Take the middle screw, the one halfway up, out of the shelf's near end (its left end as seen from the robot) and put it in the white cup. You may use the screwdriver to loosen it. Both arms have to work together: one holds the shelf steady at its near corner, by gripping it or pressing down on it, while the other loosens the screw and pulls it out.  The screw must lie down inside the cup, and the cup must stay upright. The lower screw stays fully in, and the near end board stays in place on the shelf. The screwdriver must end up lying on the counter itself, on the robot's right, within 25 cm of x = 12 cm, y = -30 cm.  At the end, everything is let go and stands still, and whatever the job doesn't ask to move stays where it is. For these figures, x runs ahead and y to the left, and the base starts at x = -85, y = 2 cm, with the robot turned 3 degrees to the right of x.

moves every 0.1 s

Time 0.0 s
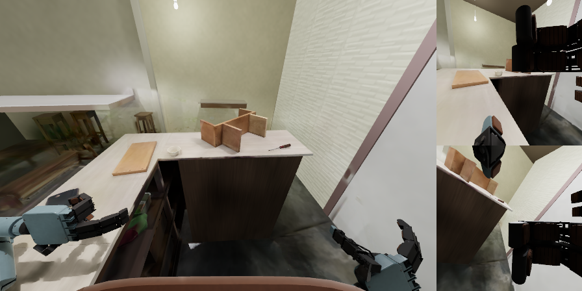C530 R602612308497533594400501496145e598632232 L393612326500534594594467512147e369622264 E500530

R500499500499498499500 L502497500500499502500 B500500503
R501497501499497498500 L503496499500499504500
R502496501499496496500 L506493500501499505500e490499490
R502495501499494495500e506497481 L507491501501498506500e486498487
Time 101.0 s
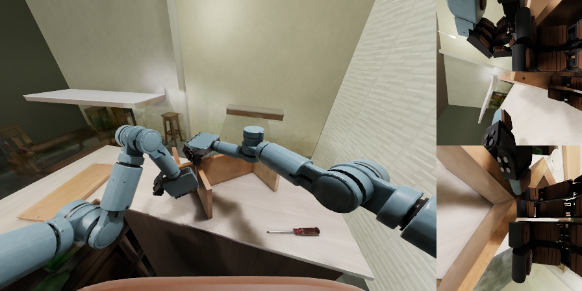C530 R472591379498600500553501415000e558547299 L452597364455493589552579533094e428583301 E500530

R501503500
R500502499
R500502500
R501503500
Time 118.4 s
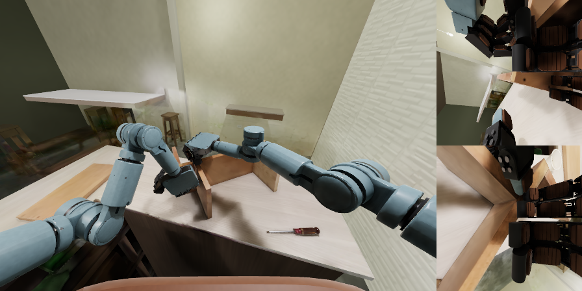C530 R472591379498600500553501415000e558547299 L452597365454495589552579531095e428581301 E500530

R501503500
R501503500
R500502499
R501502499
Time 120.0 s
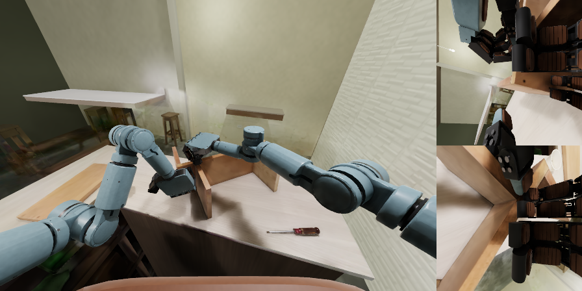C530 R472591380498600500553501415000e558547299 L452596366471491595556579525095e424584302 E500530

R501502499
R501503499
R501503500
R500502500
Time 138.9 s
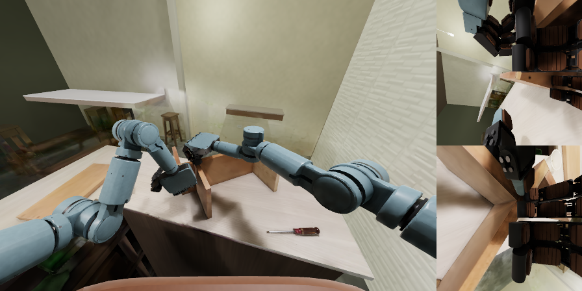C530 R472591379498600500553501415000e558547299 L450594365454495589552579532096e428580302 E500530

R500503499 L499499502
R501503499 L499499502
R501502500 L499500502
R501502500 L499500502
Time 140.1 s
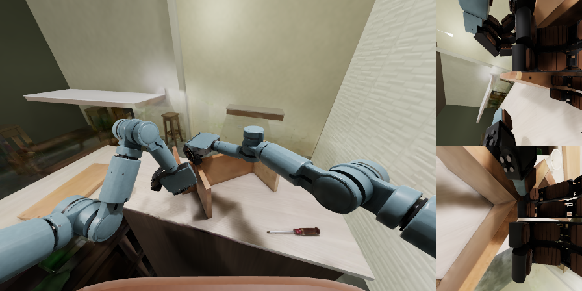C530 R472591380498600501553501415000e558547299 L450594365455495589552579531096e428579302 E500530

R501503499
R501502499
R501502500
R501503500
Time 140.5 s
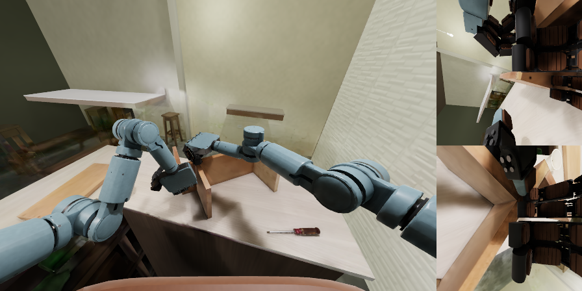C530 R473591380498600501553501415000e558547299 L450594366455495589552579531096e428579302 E500530

R500503499
R500503499
R501502499
R501502500 L501500498
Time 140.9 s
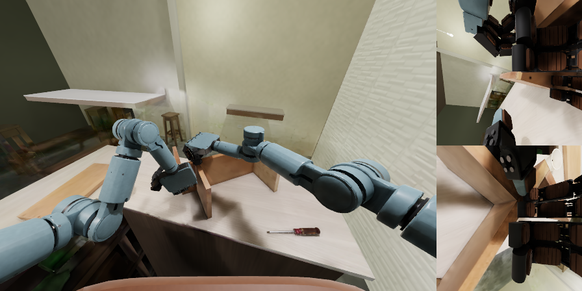C530 R473591380498600501553501415000e558546299 L450594366455495589552579531096e428579302 E500530

R500503500 L502500495
R500503499 L502500495
R501502499 L502500496
R501502500 L501500497
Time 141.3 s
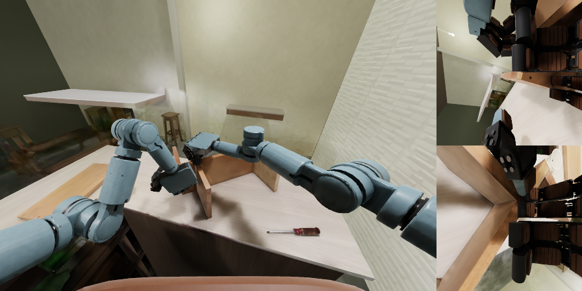C530 R472591380498600501553501415000e558547299 L450593364454495589552579532095e428580302 E500530

R501503500 L501502500500503500500
R501503499 L501504501501506501500
R501502499 L500504500501504501500
R500502500 L499503500501503500500
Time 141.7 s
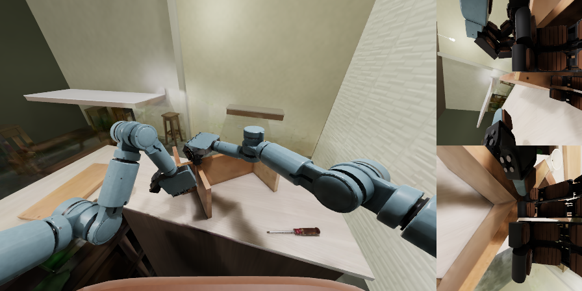C530 R473591380498600501553501415000e558546299 L451594364460493591554579530095e427581302 E500530

R500503500 L500503501501504500500
R501503500 L500504501501504501500
R501502499 L499503500501503501500
R501502499 L499502500501503500500
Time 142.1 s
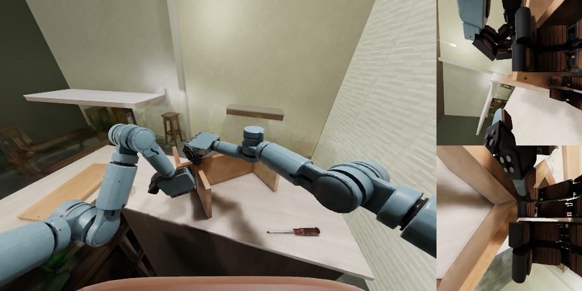C530 R472591379498600501553502415000e558547299 L451595365465491593555579528095e425583302 E500530

R501502500 L500502501501503500500
R500503500 L500503501500503500500
R500503499 L500503500500503500500
R501502499 L500502500501502501500
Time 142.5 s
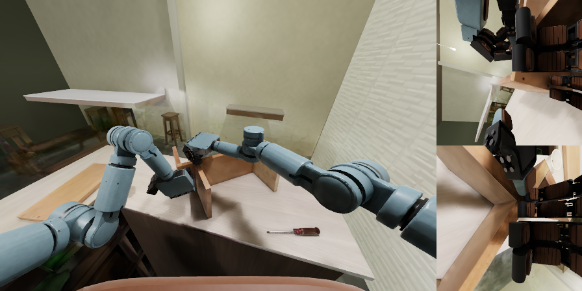C530 R472591379498600501553502415000e558547299 L451596365469490595556579526095e423585302 E500530

R501502500 L499501501
R501503500 L499500502
R500503499 L499500502
R500502499
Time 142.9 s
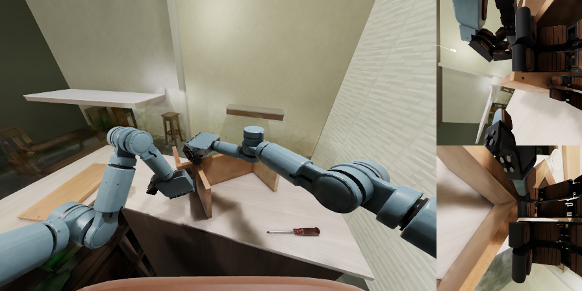C530 R472591379498600501553501415000e558547299 L450597365470490595555579526095e423585301 E500530

R501502500 L499500501
R501502500 L499500502
R501503500 L499500502
R500503499
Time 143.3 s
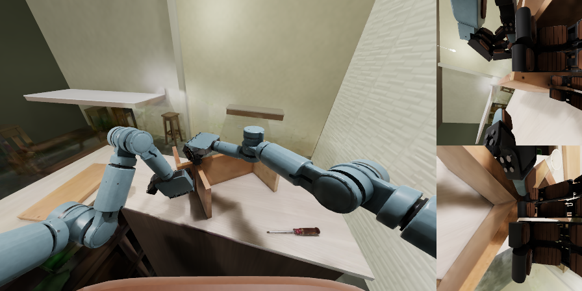C530 R472591379498600500553501415000e558547299 L450597366470490595555579526095e423585302 E500530

R500502499
R501502500 Le496498502
R501503500 Le496498502
R501503500
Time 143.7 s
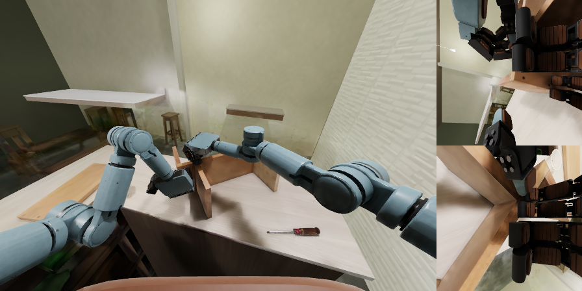C530 R472591379498600500553501415000e558547299 L450597366470490595556579526095e422584302 E500530

R501502499
R501502499
R500502500
R500502500
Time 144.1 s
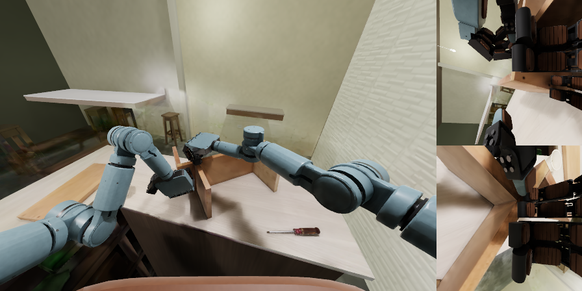C530 R472591379498600500553501415000e558547299 L450597366470490595556579525095e422584302 E500530

R501503500
R501503499
R500502499
R501502500
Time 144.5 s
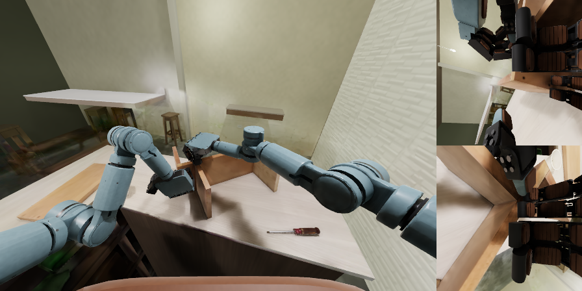C530 R472591379498600500553501415000e558547299 L450597366470490595555579526095e422584302 E500530

R501502500
R501503500 L501499497502500500500
R500503499 L502498494503499500500
R500502499 L502498494503499500500
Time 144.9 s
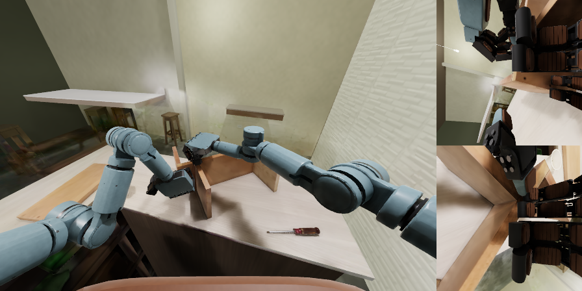C530 R472591379498600500553501415000e558547299 L450596365469487594555578529095e422585301 E500530

R501502500 L502497495504496501511
R501502500 L501495495506493501511
R501503500 L502493496504493500513
R500503499 L502493498502493500510
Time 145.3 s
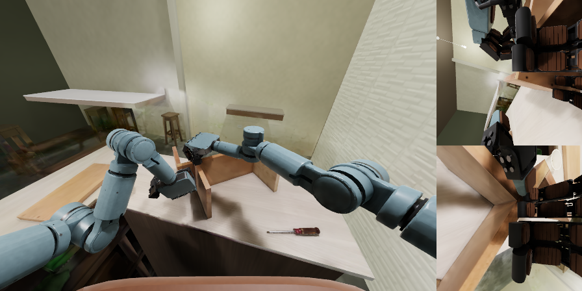C530 R472591379498600500553501415000e558547299 L451594363460481590551577539108e424586300 E500530

R500502499 L501492498502494501513
R501502500 L501491498502494501510
R501503500 L501496500501496500500
R501503499 L501501501500500499496
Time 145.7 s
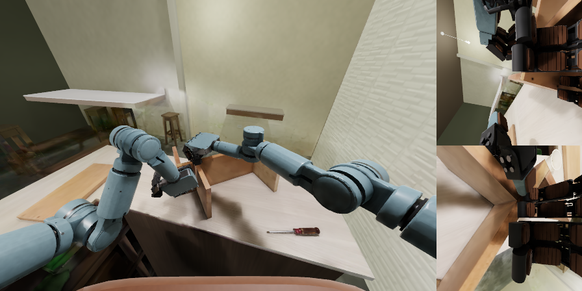C530 R472591379498600501553501415000e558547299 L451591362454479586548576544117e427585300 E500530

R501502499 L500502501
R501502500 L500501501499500500500
R500503500 L500502501
R500503499 L500502501499500500500
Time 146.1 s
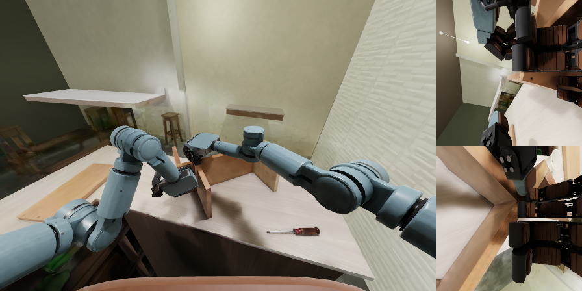C530 R472591379498600500553501415000e558547299 L451592363454480586548577543115e427585300 E500530

R501502499 L500502500
R501502499 L501502501499501499500
R500502500 L501502501
R500503500
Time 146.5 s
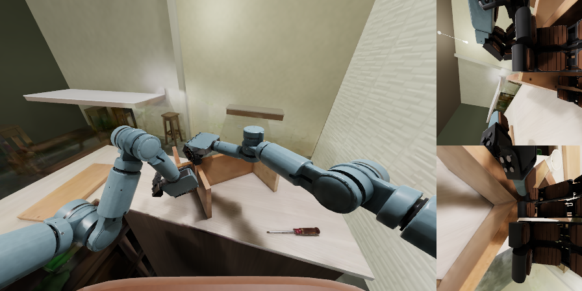C530 R472591379498600500553501415000e558547299 L451593363454481587549576542115e427585300 E500530

R501503500
R501502500
R501502499
R501503499
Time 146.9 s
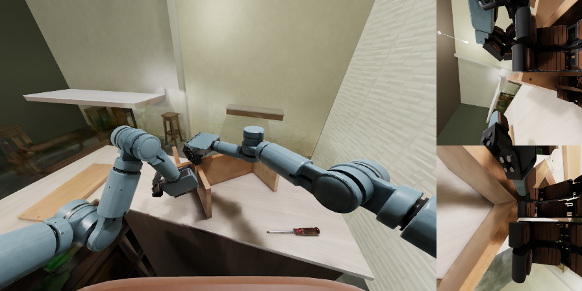C530 R472591379498600501553502415000e558547299 L451593363454481587549576542115e427585300 E500530

R500502500
R500502500
R501503499
R501502499
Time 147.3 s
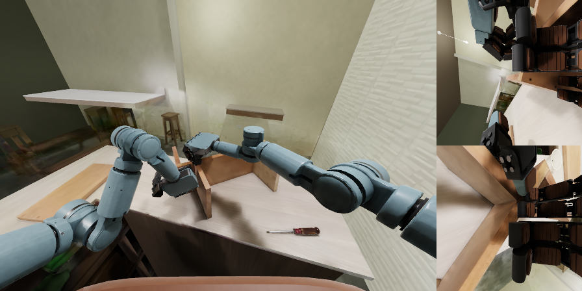C530 R472591379498600501553502415000e558547299 L451593363454481587549576542115e427585300 E500530

R501502500
R500503500
R500503499
R501502499
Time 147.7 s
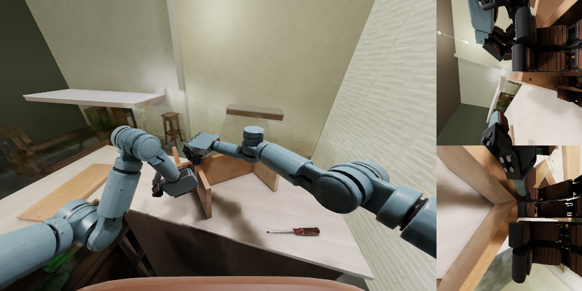C530 R472591379498600501553501415000e558547299 L451593363454481587549576542115e427585300 E500530

R501502500
R501503500
R501503500
R500502499
R500502499 L499501501
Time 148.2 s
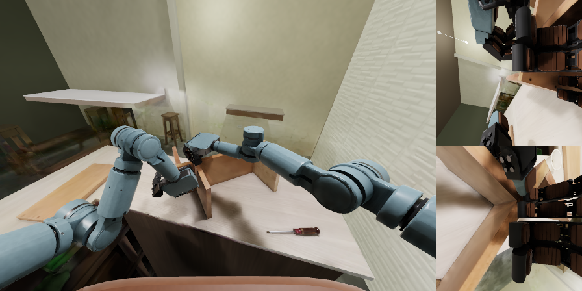C530 R472591379498600501553501415000e558547299 L451593363454481587549576542115e427585300 E500530

R501502500 L499501502
R501503500 L499501502
R501503499
R501502499 L499500501
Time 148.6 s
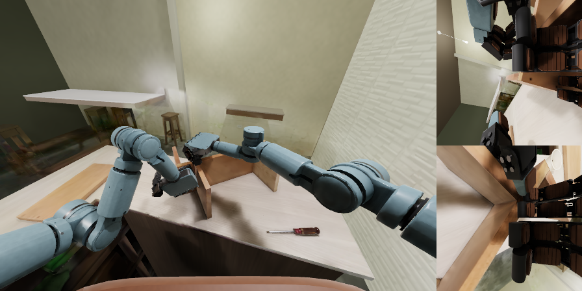C530 R472591379498600501553502415000e558547299 L451593364454481587549576542115e426585300 E500530

R500502500 L499500502
R500503500 L499500502
R501503500
R501502499
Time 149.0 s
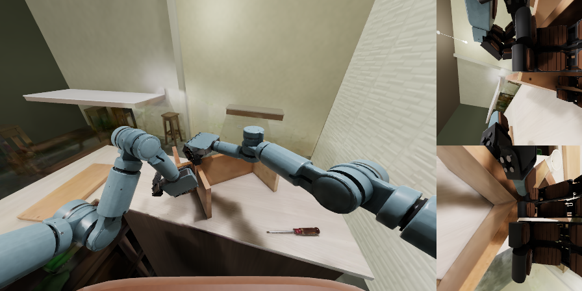C530 R472591379498600501553501416000e558547299 L451593364455482587549577541115e426585300 E500530

R501502499
R501502500
R500502500
R500503499
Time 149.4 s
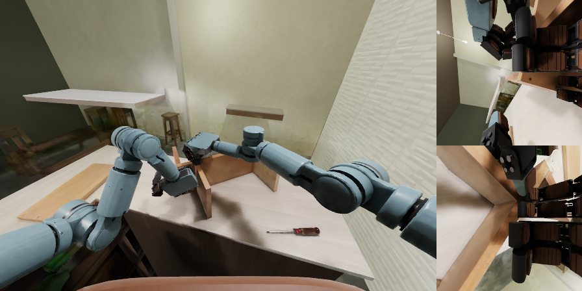C530 R472591379498600500553501415000e558547299 L451593364455482587549577541115e426585300 E500530

R501503499
R501502500
R500502500
R500502499
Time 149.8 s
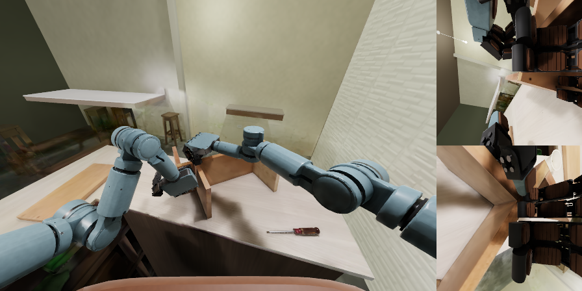C530 R472591379498600500553501416000e558547299 L451593364455482587549577541115e426585300 E500530

R501503499
R501503500
R501502500
R501502500
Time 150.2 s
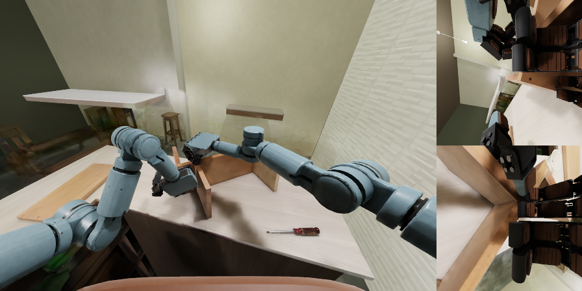C530 R472591379498600500553501415000e558547299 L451593364455482587549577541115e426585300 E500530

R500502500
R500503499 L499498500
R501503499 L498497500
R501502500 L498499499
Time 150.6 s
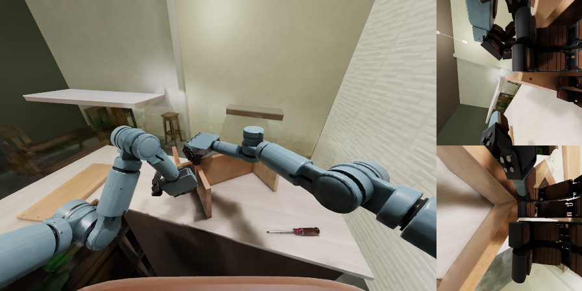C530 R472591379498600500553501415000e558547299 L451593364455482587549577541115e426585301 E500530

R501502500
R501503500 L499501500
R501503500 L498500500
R500502499
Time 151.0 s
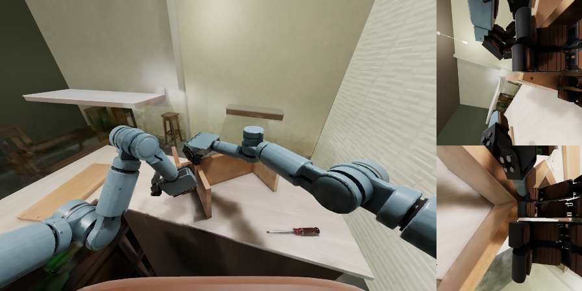C530 R472591379498600500553501415000e558547299 L450593364455482588549577541116e425585301 E500530

R500502499
R501503499
R501503500
R500502499
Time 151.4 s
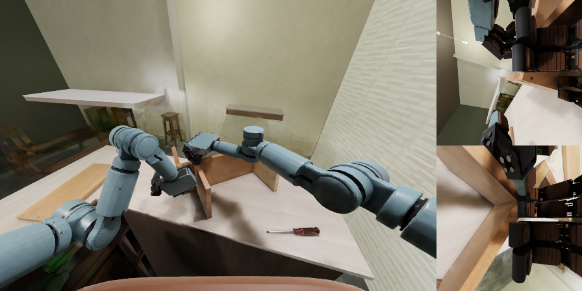C530 R472591379498600500553501415000e558547299 L450593364455482588549577541116e425585301 E500530

R500502499
R501502500
R501503500
R501503500
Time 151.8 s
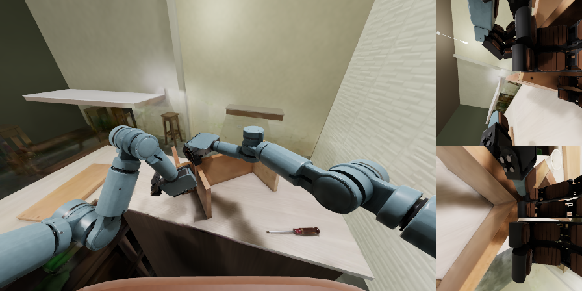C530 R472591379498600500553501415000e558547299 L450593364455482588549577541116e425585301 E500530

R501502499
R500502499
R500502500
R501503500
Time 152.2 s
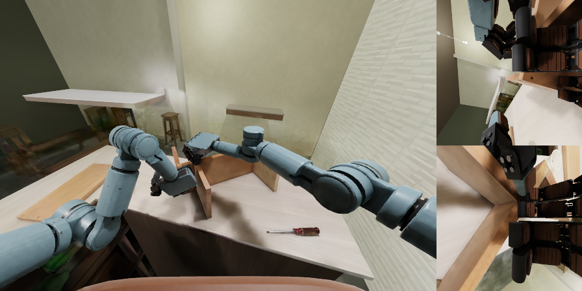C530 R472591379498600500553501416000e558547299 L450593364455482588549577541116e425585301 E500530

R501503500
R500502499
R501502499
R501502500
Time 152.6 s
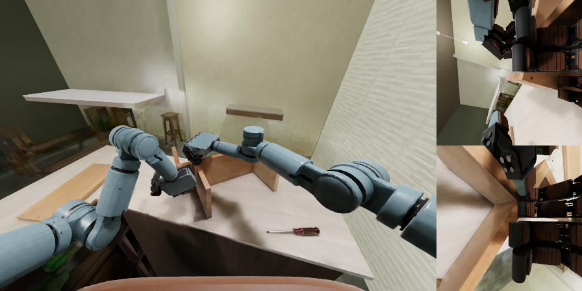C530 R472591379498600500553501415000e558547299 L450593364455482588549577541116e425585301 E500530

R500503500
R500503499
R501502499
R501502500
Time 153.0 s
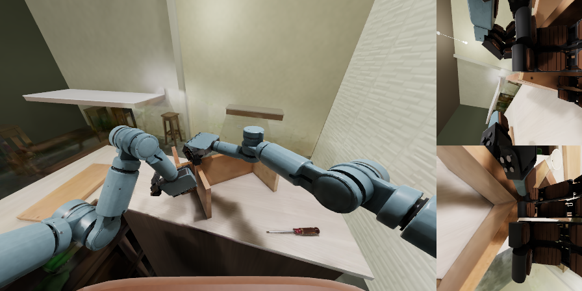C530 R472591379498600500553501415000e558547299 L450593364455482588549577541116e425585301 E500530

R501502500
R501503500
R500503499
R500502499 L500501499
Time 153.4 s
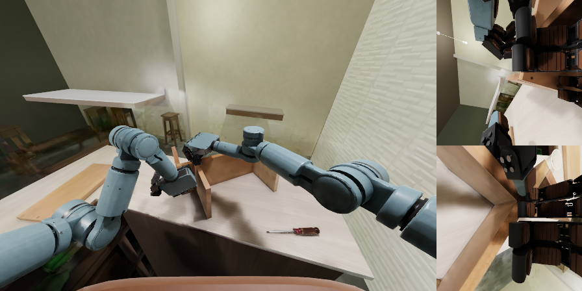C530 R472591379498600501553501415000e558547299 L450593364455482588549577541116e425585301 E500530

R501502500 L499501499
R501502500
R501503499 L499500499
R501503499
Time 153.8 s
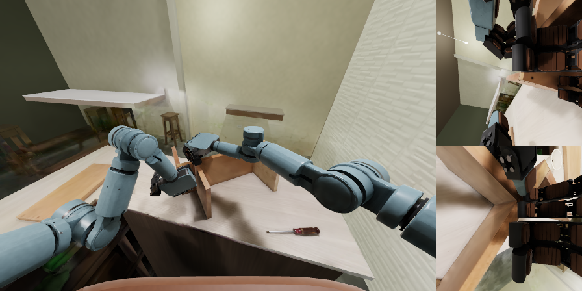C530 R472591379498600501553502415000e558547299 L450592364455481588550576542116e425585301 E500530

R500502500
R500502500
R501503499
R501503500
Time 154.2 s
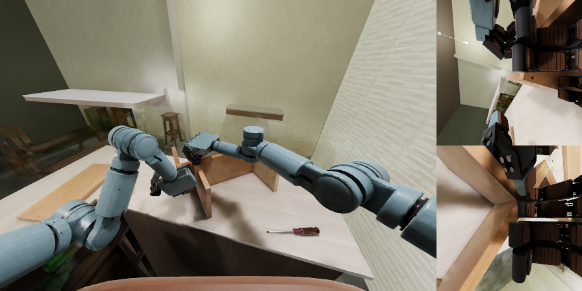C530 R472591379498600500553501415000e558547299 L450592364455481588550576542116e425585301 E500530

R501502500
R501502500
R500502499
R500503499
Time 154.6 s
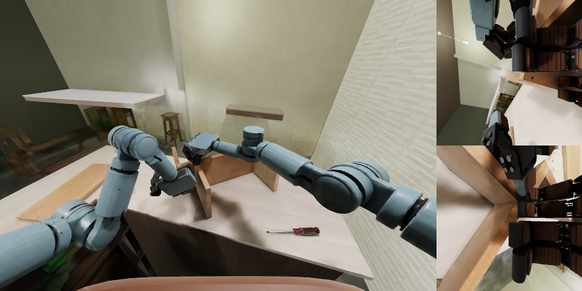C530 R472591379498600501553501416000e558547299 L450592364455481588550576542116e425585301 E500530

R501503500 L501501500
R501502500 L502500501
R500502499
R501503499 L502500500
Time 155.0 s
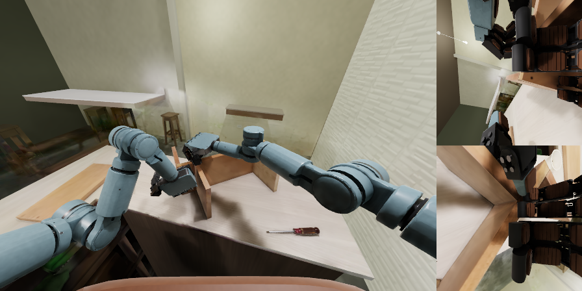C530 R472591379498600501553501415000e558547299 L450593364455482587549576541115e425585301 E500530

R501502500 L502500501
R501502500
R501503500 L502500501
R500503499 L503499501
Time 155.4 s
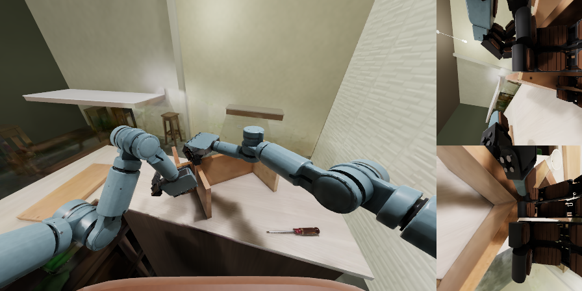C530 R472591379498600501553501415000e558547299 L450593364454482587549577541114e426584301 E500530

R500502499 L502499501
R501502500
R501503500
R501502500
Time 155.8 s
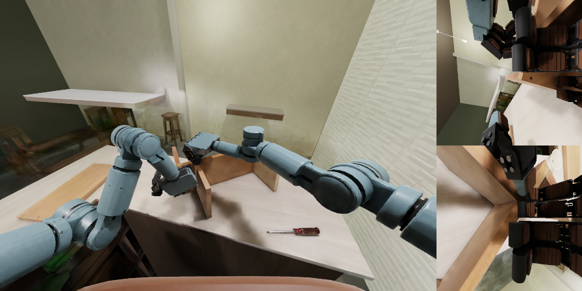C530 R472591379498600501553501415000e558547299 L450593364454482587549577541114e426584301 E500530

R500502499
R500503499
R501503499
R501502500
R500502500
R500503499
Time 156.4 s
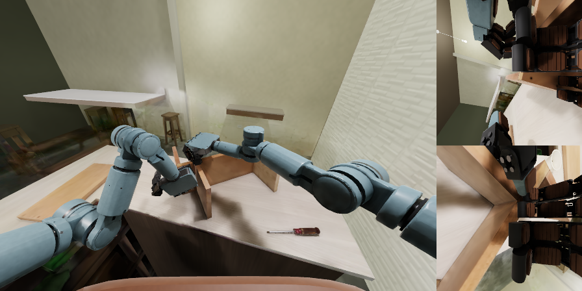C530 R472591379498600500553501415000e558547299 L450593364454482587549577541114e426584301 E500530

R501503500
R501502500
R501502499
R501503499
